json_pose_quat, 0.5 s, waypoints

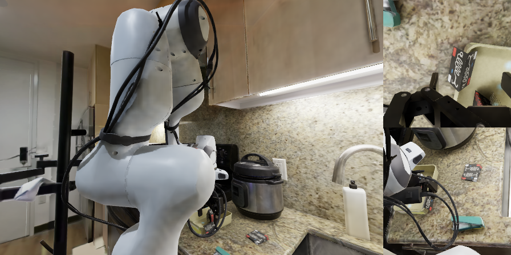R 331 210 62, 1 2 -100, -14 99 1, 78. Camera -100 -287 404, 59 80 6, 81 -59 -4
{"arm": {"position": [0.331, 0.210, 0.062], "rotation": [0.003, -0.069, 0.998, 0.008], "gripper": 0.078}}

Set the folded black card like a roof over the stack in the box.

{"arm": {"position": [0.328, 0.203, 0.072], "rotation": [0.001, -0.587, 0.809, 0.001], "gripper": 0.079}}
